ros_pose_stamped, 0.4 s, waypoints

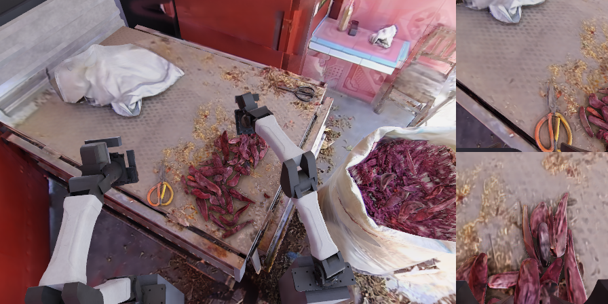R 571 -133 85, 62 3 -79, 3 -100 -1, 45. L 337 306 215, 72 -1 -69, 0 -100 2, 73. Camera -127 -5 971, 57 -4 -82, -10 -99 -3
right_pose: {position: {x: 0.5711, y: -0.1335, z: 0.0850}, orientation: {x: -0.945, y: -0.011, z: -0.327, w: 0.011}}
right_gripper: {position: 0.0445}
left_pose: {position: {x: 0.3372, y: 0.3062, z: 0.2152}, orientation: {x: 0.920, y: 0.005, z: 0.392, w: 0.007}}
left_gripper: {position: 0.0728}

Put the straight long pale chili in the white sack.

right_pose: {position: {x: 0.5938, y: -0.1278, z: 0.0450}, orientation: {x: -0.938, y: -0.011, z: -0.346, w: 0.011}}
right_gripper: {position: 0.0449}
left_pose: {position: {x: 0.3370, y: 0.3063, z: 0.2147}, orientation: {x: 0.920, y: 0.005, z: 0.391, w: 0.007}}
